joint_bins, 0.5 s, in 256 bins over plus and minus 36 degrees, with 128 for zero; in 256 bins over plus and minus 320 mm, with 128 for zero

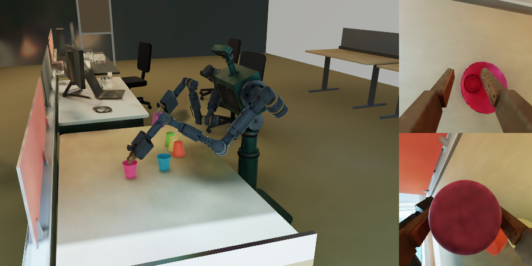R joints 154 -129 57 100 -22 -105 -105, 578 -72 229, 71 31 -63, -36 -60 -71, 61. L joints -157 -90 133 -77 -7 76 -46, 820 245 112, 65 -10 -76, 0 -99 13, 31. Base. Head 12 49. Camera 1091 1967 882, -33 -88 -34, -94 35 0

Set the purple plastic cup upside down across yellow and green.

105 121 65 95 57 56 50 198 128 128 128 128 128 128 128 106 128 128 128 128 128
